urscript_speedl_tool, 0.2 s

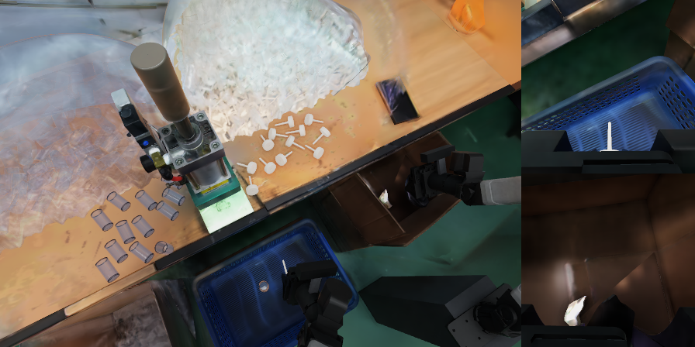R 514 845 283, -19 83 52, 95 1 33, 54. L 78 794 2, -29 66 70, 95 29 12, 29. Camera 716, 0 93 36, 100 0 0

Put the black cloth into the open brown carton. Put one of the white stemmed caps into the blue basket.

speedl(in_tool([-0.061, -0.004, 0.077, 0.00, -0.03, -0.03]), a=5) # right
rq_move(210) # right
speedl(in_tool([-0.091, 0.021, 0.048, 0.01, -0.01, -0.02]), a=5) # left
rq_move(255) # left
